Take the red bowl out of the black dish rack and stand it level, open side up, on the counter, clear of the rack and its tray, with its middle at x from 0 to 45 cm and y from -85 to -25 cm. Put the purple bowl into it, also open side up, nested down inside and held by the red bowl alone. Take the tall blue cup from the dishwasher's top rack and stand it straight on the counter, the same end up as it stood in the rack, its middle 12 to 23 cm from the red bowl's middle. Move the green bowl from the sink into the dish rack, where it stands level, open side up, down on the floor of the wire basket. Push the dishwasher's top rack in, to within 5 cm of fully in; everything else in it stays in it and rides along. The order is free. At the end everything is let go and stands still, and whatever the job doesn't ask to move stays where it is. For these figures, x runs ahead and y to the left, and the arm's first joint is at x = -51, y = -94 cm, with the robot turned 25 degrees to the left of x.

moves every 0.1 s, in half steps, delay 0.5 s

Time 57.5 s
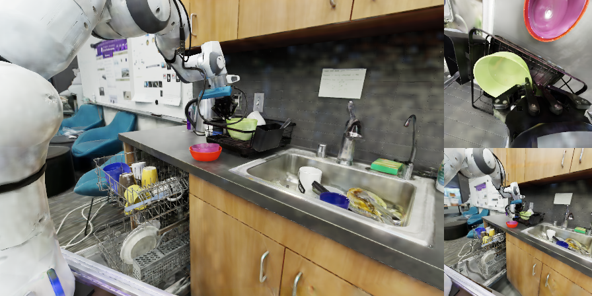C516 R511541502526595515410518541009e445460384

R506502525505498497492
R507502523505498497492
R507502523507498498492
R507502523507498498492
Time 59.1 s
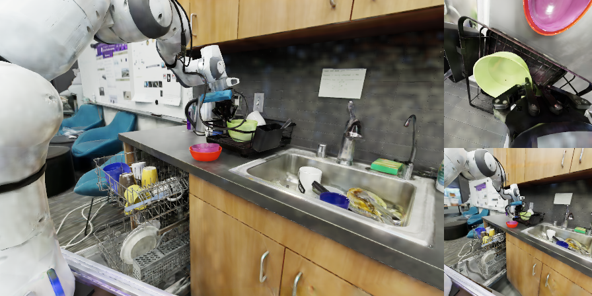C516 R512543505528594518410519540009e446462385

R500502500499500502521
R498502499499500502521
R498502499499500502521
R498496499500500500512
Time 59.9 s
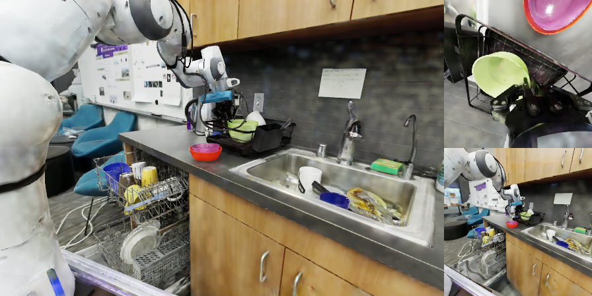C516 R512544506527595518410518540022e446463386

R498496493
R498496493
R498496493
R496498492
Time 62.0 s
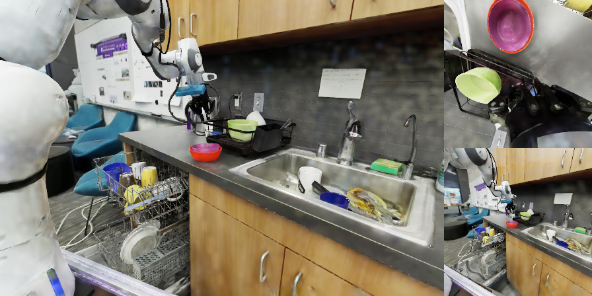C516 R480540503521596517411512544030e435451380

R415538488505506504500
R415540488505506504500
R415538488503504503500
R416538489503504503500
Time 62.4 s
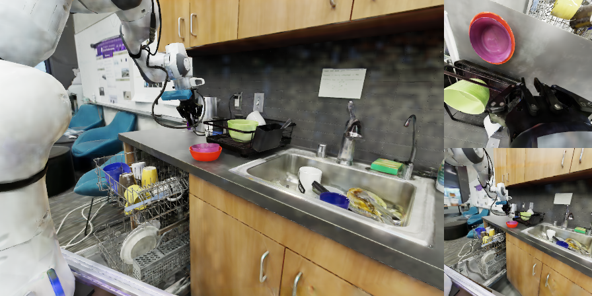C516 R468545502519597516412510546030e431449379

R416538489503506503500
R415538491505506504500
R417540492505506504500
R417540492505506504500
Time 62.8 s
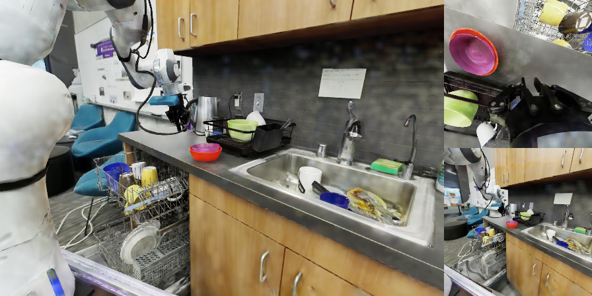C516 R452552501516597516413507549030e427448379

R418542493505506504500
R417544495505504504500
R417546498503504505500
R416548499503506505500
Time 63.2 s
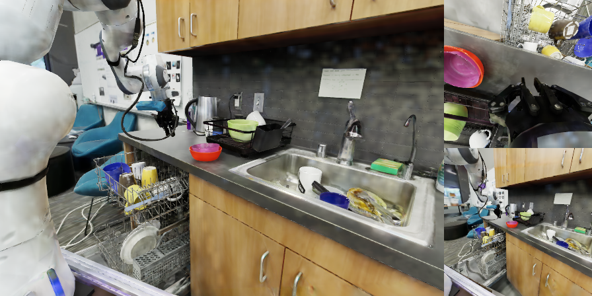C516 R440557500514598516414504550030e424448379

R416550502503506505500
R417550505505506504500
R415552503505506504500
R417552505505506504500
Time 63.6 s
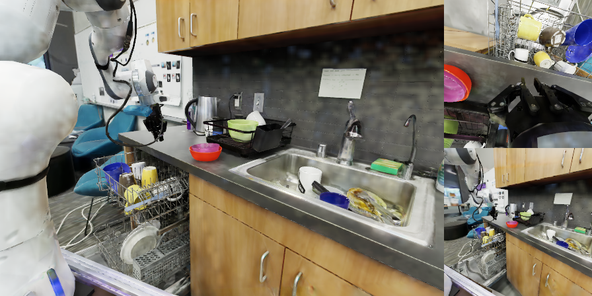C516 R425563497512598516415501553030e420449380

R415552503503506505500
R417550505503506505500
R417550505503504505500
R417550508505504504500
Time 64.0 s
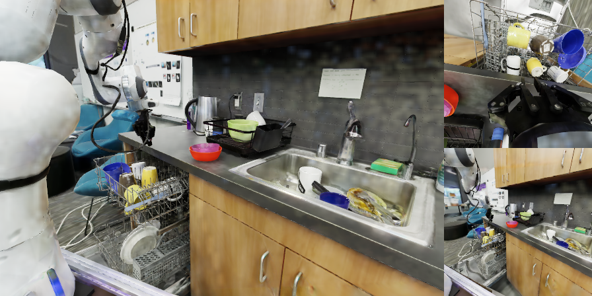C516 R414568496509598516416499554030e417450381

R416550509505506504500
R417550510505506504500
R442538515505504504500
R449534518505504504500
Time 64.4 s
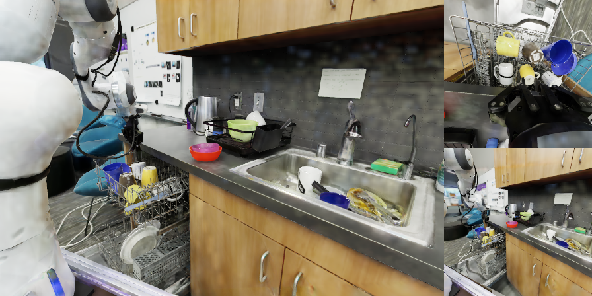C516 R400575495507598516418497556030e413453383

R458530520503504503500
R460528521503504503500
R460528521
R462526521
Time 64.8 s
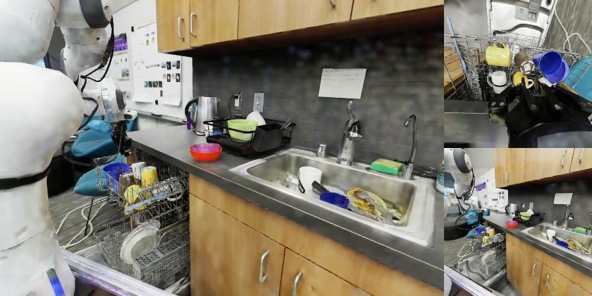C516 R386581493505599516419494558030e409455385

R468524521504504501500
R474522520
R477520520
R479520519
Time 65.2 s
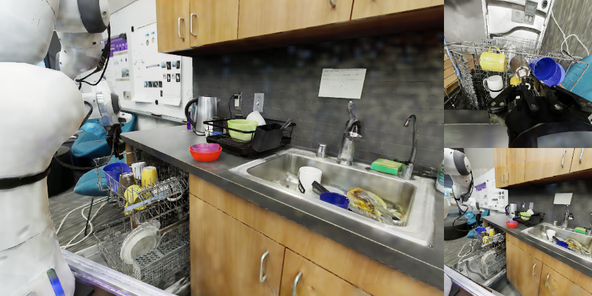C516 R381584493504599516420493559030e407457386

R479520519
R484518520504502501500
R488516521
R494514521
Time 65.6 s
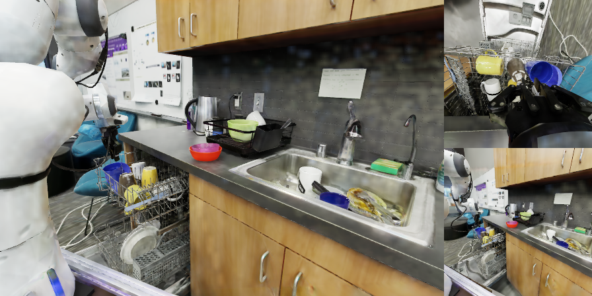C516 R377586493503599516420492560030e405459387

R496512520
R496512520
R496512520
R496512517
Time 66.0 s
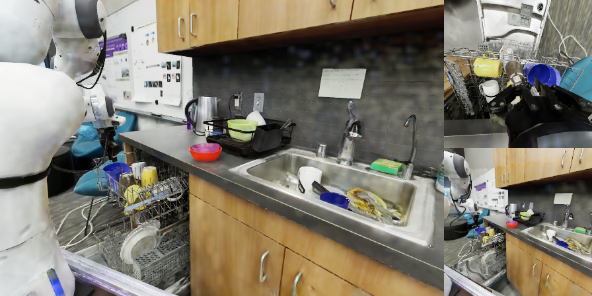C516 R374587492503599517421492560030e404460388

R498510512
R499506507
R502500504
R502496501
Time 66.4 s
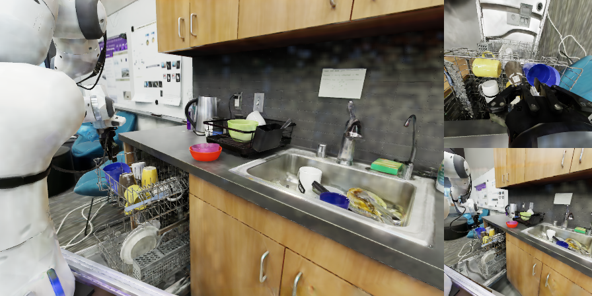C516 R374587493502598517421491560030e404460388

R503496500
R503496497
R501498496
R501498496
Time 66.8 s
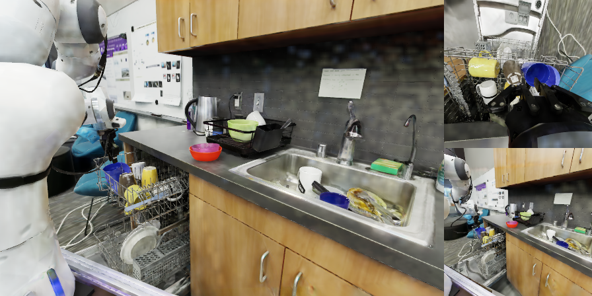C516 R373589495502598518421491561030e403462389

R501498496
R501498496
R501498496
R501498496
R503510497500502500500
R503522497501506498500
R503542500501506498500
R502554504
R499560507500504500500
R500554513
R499546517
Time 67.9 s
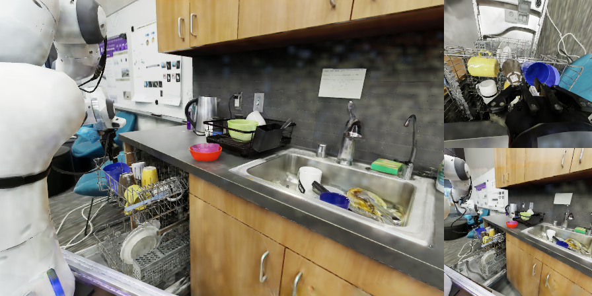C516 R374589496503598519421491561030e403463389

R498536519
R496530520
R496528517504502501500
R496526517
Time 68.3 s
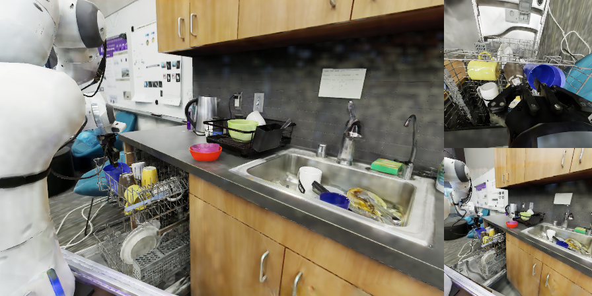C516 R374595494504598518423492563030e402465391

R496528517
R496524515
R496518515
R497512513
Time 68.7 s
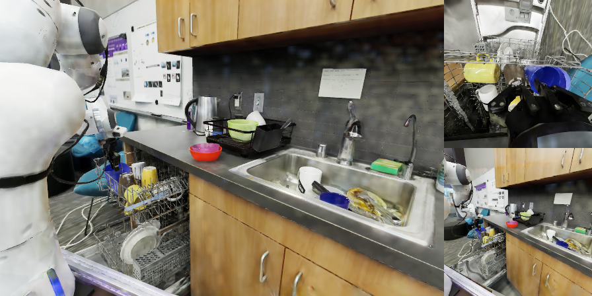C516 R375600495505598518423492564030e401469393

R497510513
R497508513
R497508510
R498506506
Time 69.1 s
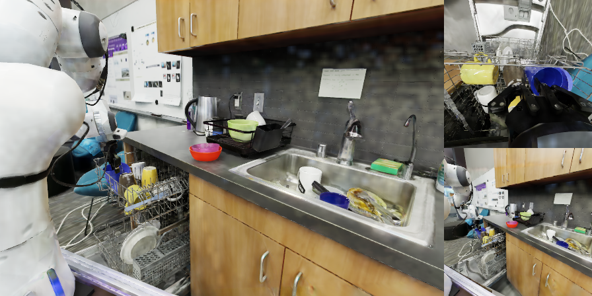C516 R375602495505598518424492564030e401470393

R499504504
hold
hold
hold
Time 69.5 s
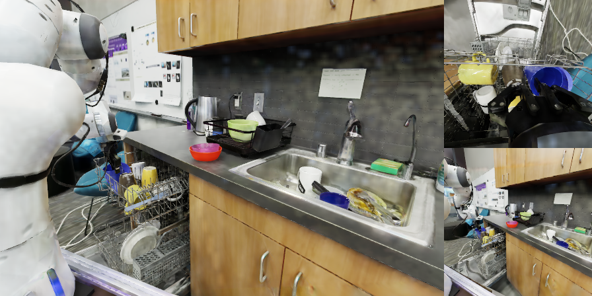C516 R375603497504598519424491564030e400472394

hold
hold
R501500496498500499470
R501500496498500499470
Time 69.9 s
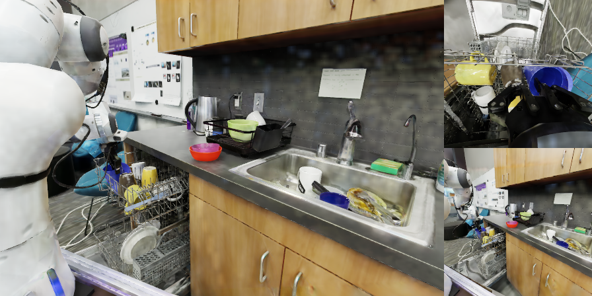C516 R374604497504598519424491564030e400473394

R501500496498500499473
R500500497498500499483
R501500496498502499493
R501498496
R501500496
